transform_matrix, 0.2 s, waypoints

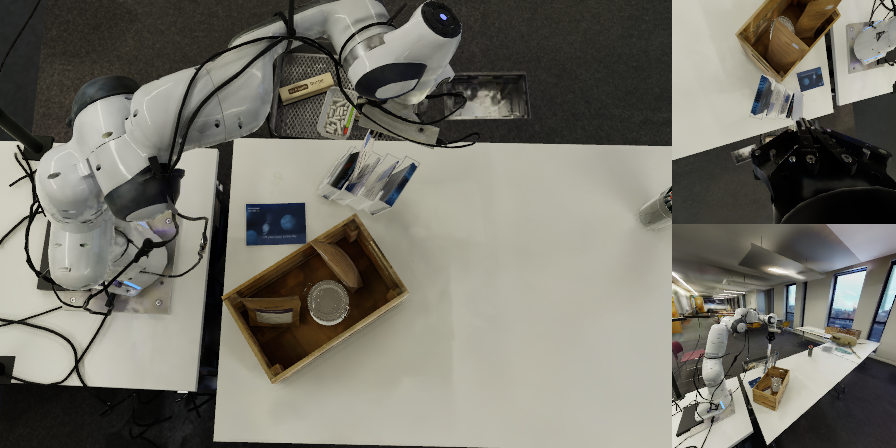R 543 205 373, -22 -12 -97, -96 20 20, 0. Camera 485 -289 1517, -1 26 -97, 100 4 0
matrix: -0.165 -0.961 -0.222 0.543 -0.973 0.195 -0.122 0.205 0.160 0.196 -0.967 0.373; gripper: 0.000

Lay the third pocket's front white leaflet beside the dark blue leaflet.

matrix: 0.003 -0.977 -0.214 0.506 -0.969 0.050 -0.241 0.214 0.246 0.208 -0.947 0.372
